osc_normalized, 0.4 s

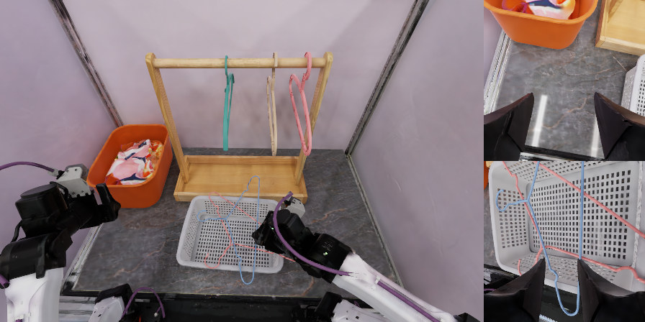R 188 -102 190, 66 38 -64, -5 -84 -54, 36. L 210 349 298, 85 13 -51, 19 -98 7, 68. Camera -116 -66 849, 68 4 -73, 4 -100 -2

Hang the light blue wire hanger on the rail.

[-0.184, 0.020, -0.024, -0.153, -0.005, -0.014, 0.15, 0.000, 0.000, 0.000, 0.000, 0.000, 0.000, -0.60]
